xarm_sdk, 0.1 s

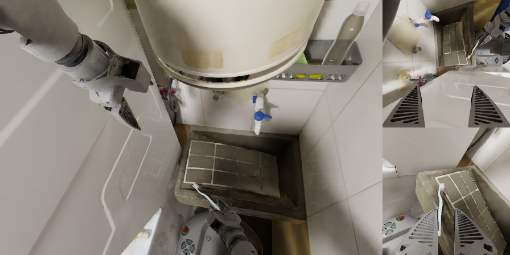R 379 32 68, 56 47 -68, 81 -46 36, 38. L 476 232 585, 33 0 -94, -94 0 -33, 119. Camera 196 -46 978, 50 27 -83, 28 -95 -14
right.set_servo_cartesian([378.8, 31.9, 68.3, 152.3, -39.9, 79.2])
right.set_gripper_position(269)
left.set_servo_cartesian([475.6, 231.7, 584.5, -160.8, -0.3, -90.0])
left.set_gripper_position(844)

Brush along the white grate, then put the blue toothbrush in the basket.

right.set_servo_cartesian([384.3, 31.3, 67.2, 166.6, -34.4, 68.1])
right.set_gripper_position(273)
left.set_gripper_position(843)
